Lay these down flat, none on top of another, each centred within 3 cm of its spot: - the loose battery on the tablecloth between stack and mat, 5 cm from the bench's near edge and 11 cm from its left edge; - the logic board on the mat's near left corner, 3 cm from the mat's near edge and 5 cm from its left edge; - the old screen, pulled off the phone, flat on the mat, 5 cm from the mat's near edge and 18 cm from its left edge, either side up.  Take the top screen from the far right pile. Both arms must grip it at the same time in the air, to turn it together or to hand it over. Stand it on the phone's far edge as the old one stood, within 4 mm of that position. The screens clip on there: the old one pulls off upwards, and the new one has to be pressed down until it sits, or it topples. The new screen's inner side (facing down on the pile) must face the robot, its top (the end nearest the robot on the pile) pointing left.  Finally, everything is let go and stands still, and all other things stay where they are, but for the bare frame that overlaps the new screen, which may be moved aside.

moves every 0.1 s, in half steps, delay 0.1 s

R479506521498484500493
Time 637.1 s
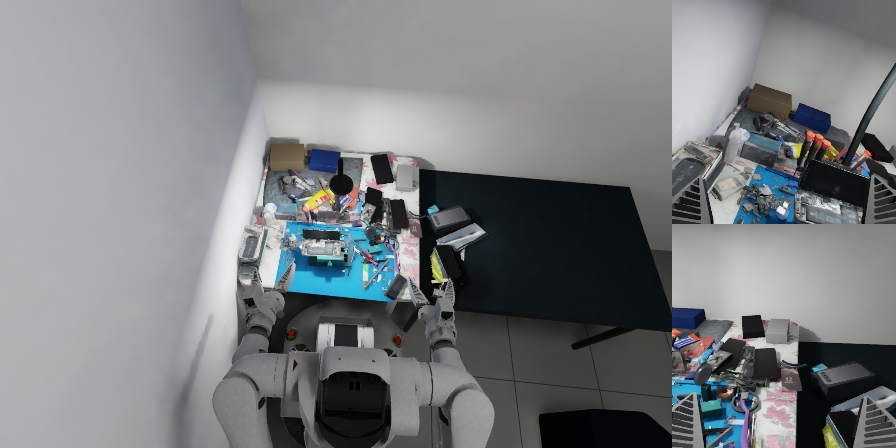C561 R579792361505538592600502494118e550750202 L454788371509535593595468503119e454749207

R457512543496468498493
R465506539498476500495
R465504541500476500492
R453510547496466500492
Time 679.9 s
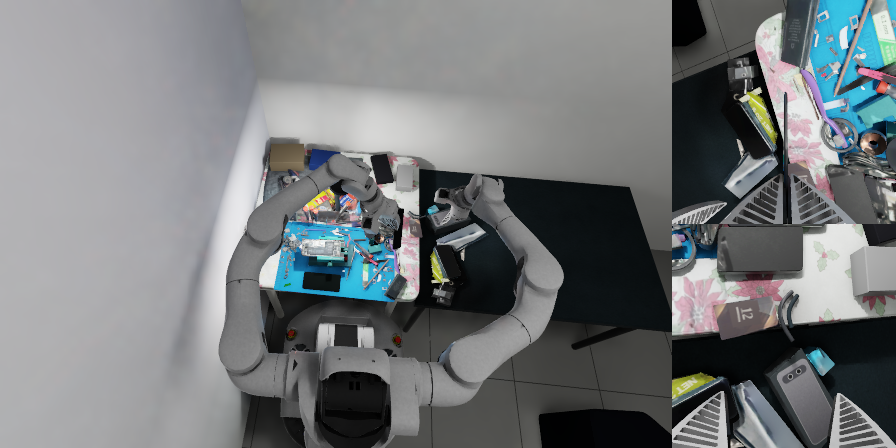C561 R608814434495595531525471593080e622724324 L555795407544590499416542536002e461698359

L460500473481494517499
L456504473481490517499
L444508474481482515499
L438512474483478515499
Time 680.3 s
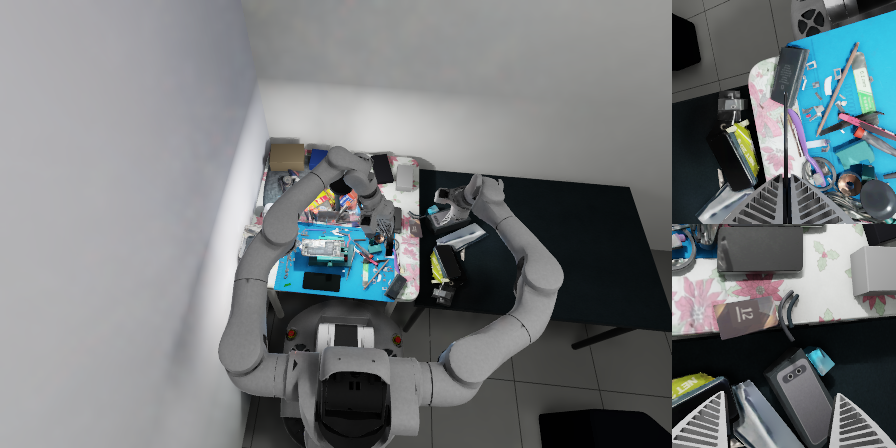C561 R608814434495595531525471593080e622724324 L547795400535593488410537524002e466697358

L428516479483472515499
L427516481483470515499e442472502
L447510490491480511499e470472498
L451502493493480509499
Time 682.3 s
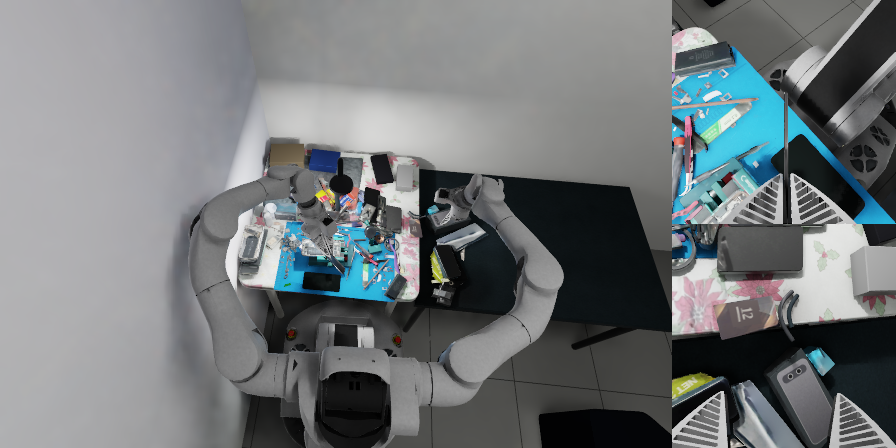C561 R608814434496595531525471593080e622724324 L496807389528591470432497427002e437686355

L471514542492462501499
L473518542492460501499
L475520544492458501499
L477518550494458500499
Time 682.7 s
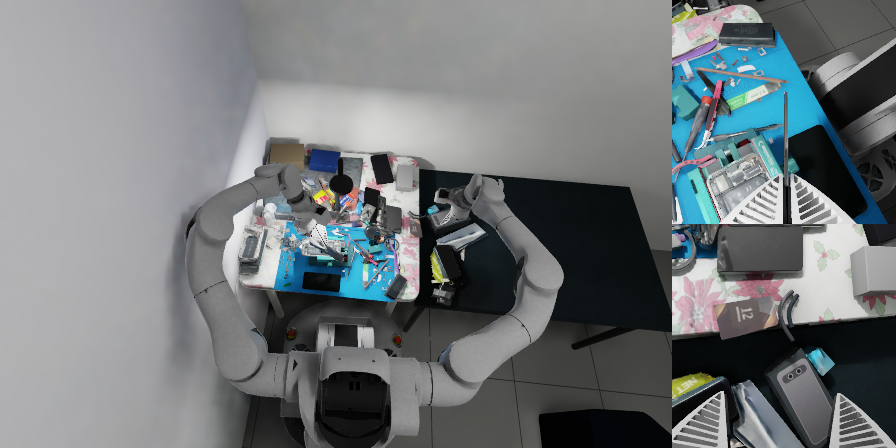C561 R608814434496595531525471593080e622724324 L493809398537589474454494412002e434688355

L477520550494460500499
L479518548494462498499
L483516543496464498499
L486512531496474500499
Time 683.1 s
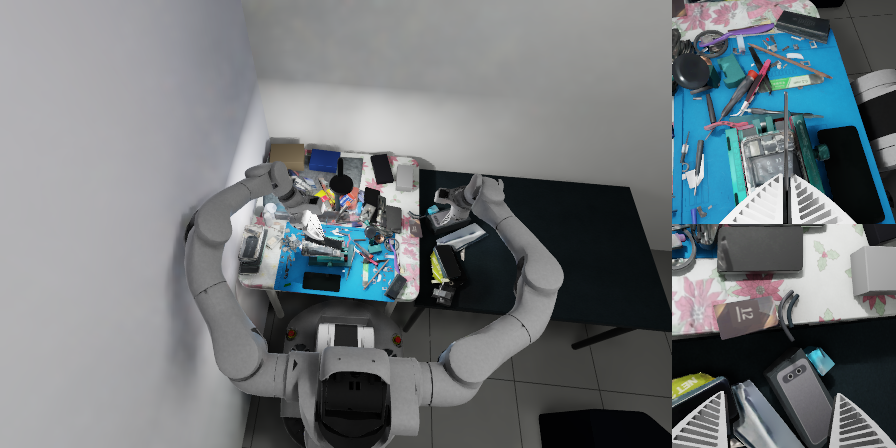C561 R608814434496595531525471593080e622724324 L490812408544588482478492403002e433691355

L490512523496484500499
L493514521498488500499
L493514515498490500499
L495512512498492500499
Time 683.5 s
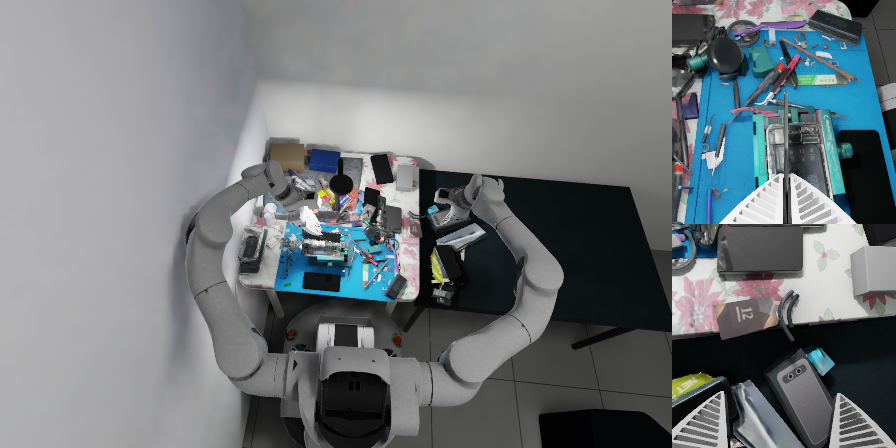C561 R608814434496595531525471593080e622724324 L489813413546588486487491401002e433694356

L497510512498494500499
L497510508498494500499
L496508506498494500499
L496508506498494502499e514504505
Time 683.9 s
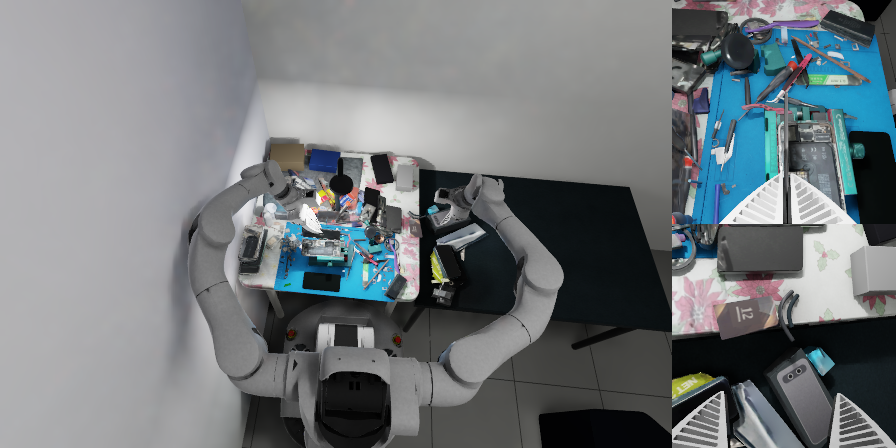C561 R608814434496595531525471593080e622724324 L489814415546588487490490401002e434695356

L497508510e516504505
L497504508
hold
L500502494
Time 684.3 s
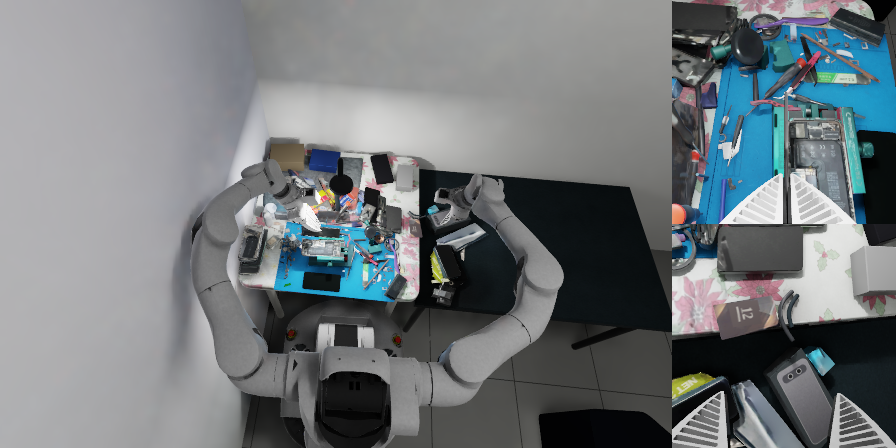C561 R608814434496595531525471593080e622724324 L488815417546588488493490401002e435696357

L500502496
L500502496
hold
hold
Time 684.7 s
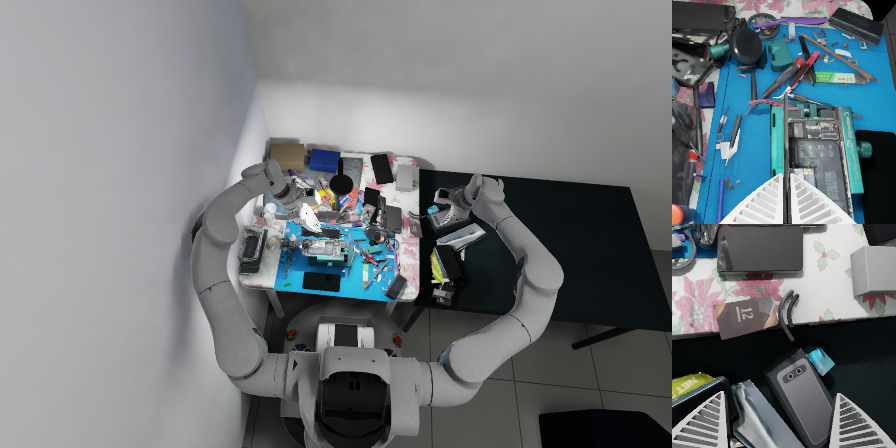C561 R608814434496595531525471593080e622724324 L488815417546588487492490401002e435696357

hold
L502500500498498498499
L504500500498496498499
L504502500
L502506500
L500506502
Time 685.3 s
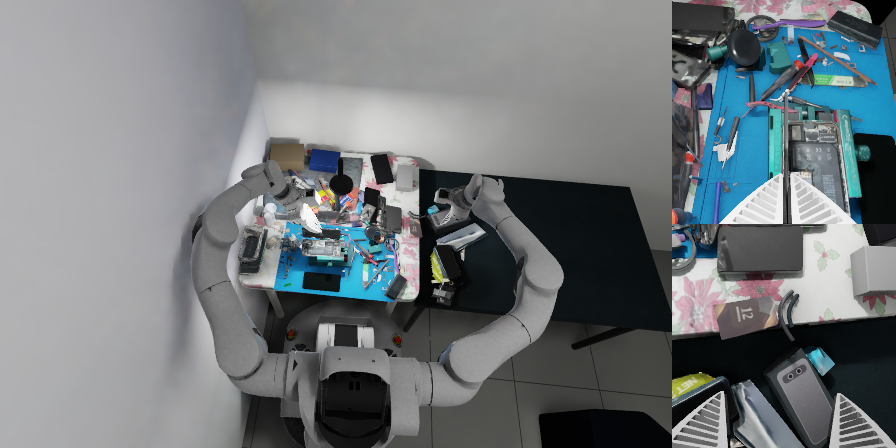C561 R608814434496595531525471593080e622724324 L489816416547587487493489401002e435696357

L498508500
L498510502
L500510502
L500508498
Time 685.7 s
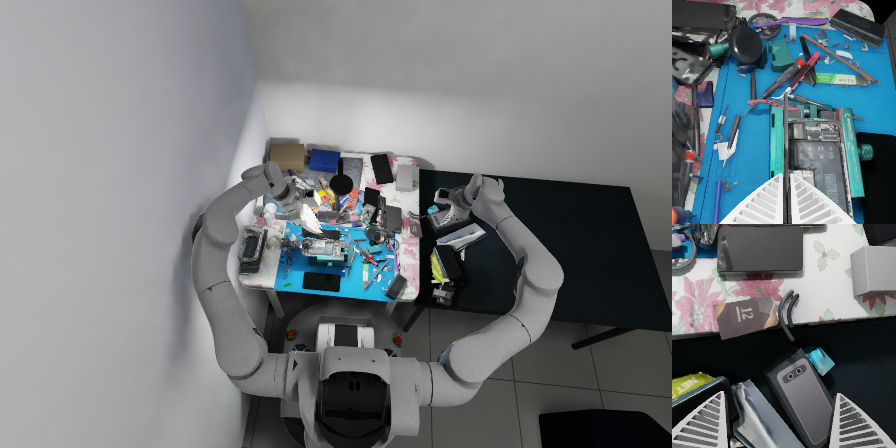C561 R608814434496595531525471593080e622724324 L489817416547588487494489401002e435697357

L500508498
L500508498
L500508498
L500508496
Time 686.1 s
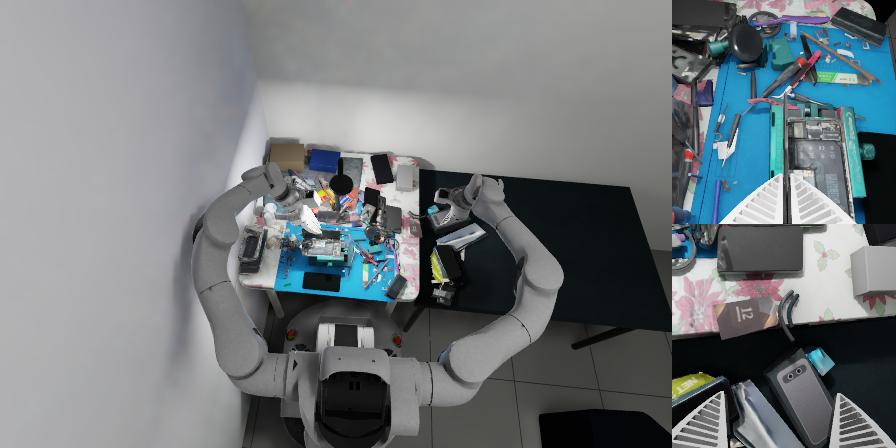C561 R608814434496595531525471593080e622724324 L489818416547588487494489401002e435697357

L500510496
L500510496
L500510496
L500500500
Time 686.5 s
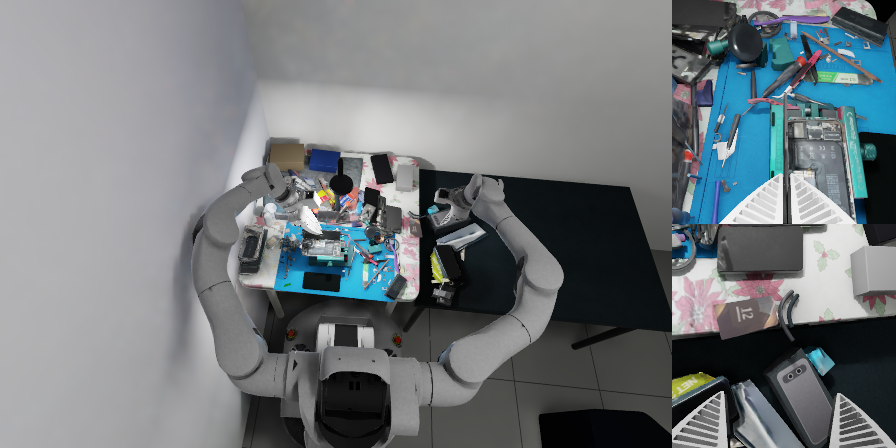C561 R608814434496595531525471593080e622724324 L489819416547587488494489401002e435698357

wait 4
L498502498
L498504498
L498506498
L498506496
L498508496
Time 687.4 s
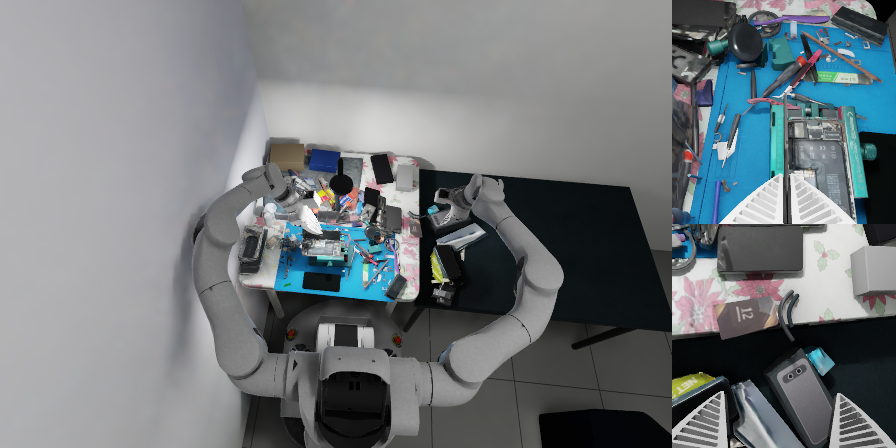C561 R608814434496595531525471593080e622724324 L489819416547587488494489401002e436698357

L498510496
L498512494
L500500500
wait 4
L500502498500500500519
L500502500500500500519
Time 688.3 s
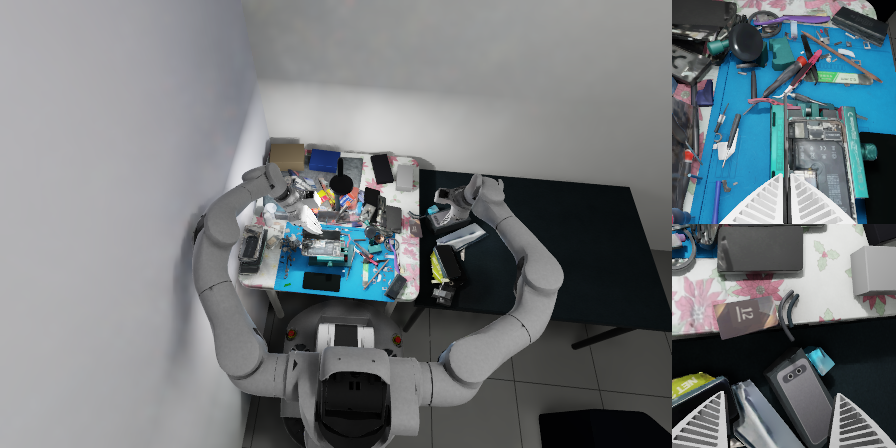C561 R608814434496595530525471593080e622724324 L489819416547587487494489401005e436698357

L498502500500500500515
hold
hold
hold
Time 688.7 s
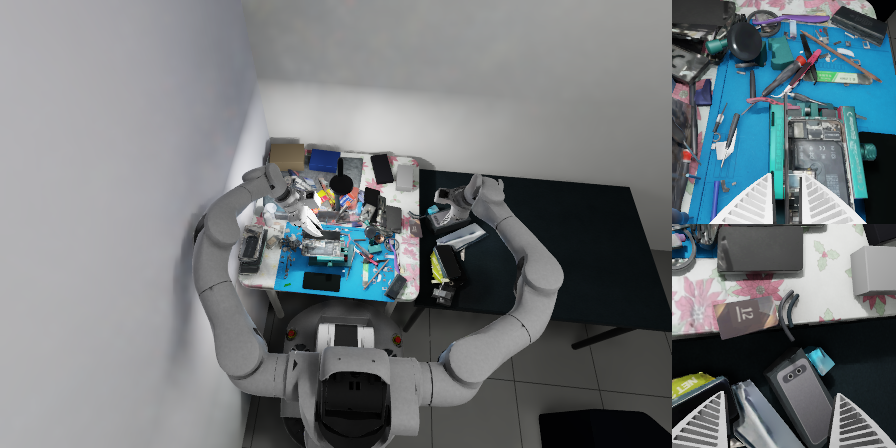C561 R608814434496595530525471593080e622724324 L489819416547587487494489401019e435697357

hold
L494472504
L488446507
L474448508505502510500
L462464507507504520500
L454478505510506527500
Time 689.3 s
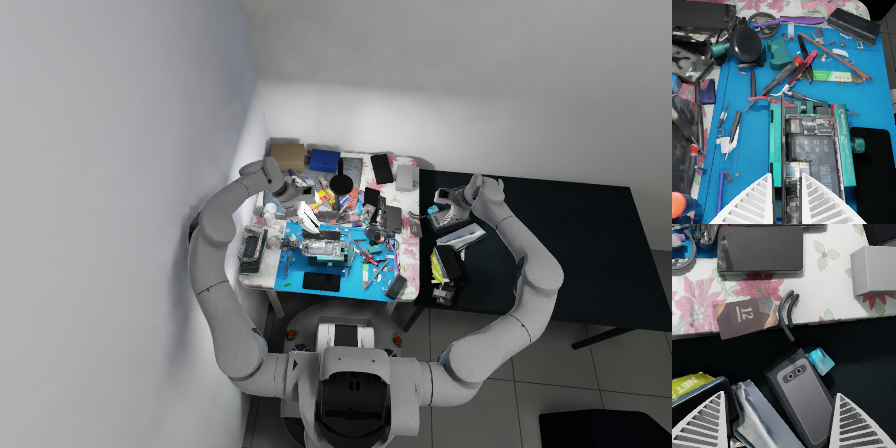C561 R608814434496595530525471593080e622724324 L484811416541590488493490401019e435691356

L450488505512506533500
L448492504512508535500
L448490504512510533500
L442496506512510533500
